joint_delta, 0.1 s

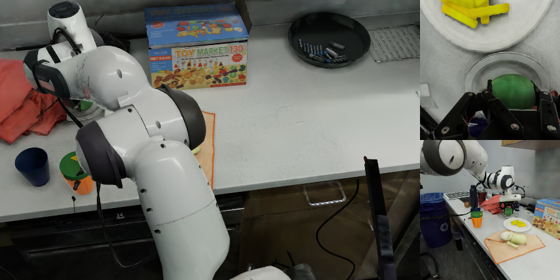R joints 7 47 1 -72 0 129 -32, 788 105 32, 16 2 -99, -63 77 -9, 59. Camera -252 119 1015, 60 -23 -76, -35 -94 0

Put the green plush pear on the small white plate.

R499519501518498502492460
